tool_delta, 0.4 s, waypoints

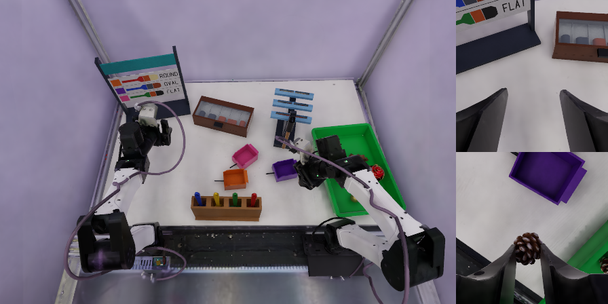R 243 861 360, -37 86 34, 74 6 67, 26. L -263 779 536, 19 30 93, 98 0 -20, 64. Camera 973, -2 88 48, 100 3 0

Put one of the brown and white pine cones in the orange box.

R621394566504508487474 L500500500500500500501
